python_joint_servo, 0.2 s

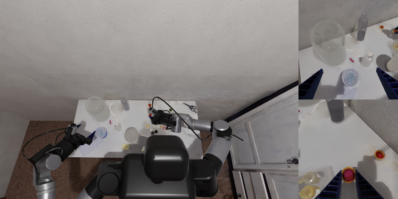R joints -66 -51 81 -108 -36 29 -52, 407 27 64, 40 65 -65, 85 -52 0, 26. L joints 65 51 70 -129 125 53 136, 245 418 291, 75 -31 -58, -38 -93 0, 103. Camera 47 31 1208, 40 1 -92, 1 -100 0
right.servo_j([-1.157, -0.889, 1.417, -1.879, -0.626, 0.499, -0.905])
right.gripper.move(0.026)
left.servo_j([1.133, 0.884, 1.217, -2.259, 2.184, 0.923, 2.367])
left.gripper.move(0.103)

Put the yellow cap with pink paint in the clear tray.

right.servo_j([-1.116, -0.979, 1.400, -2.005, -0.582, 0.513, -0.887])
right.gripper.move(0.016)
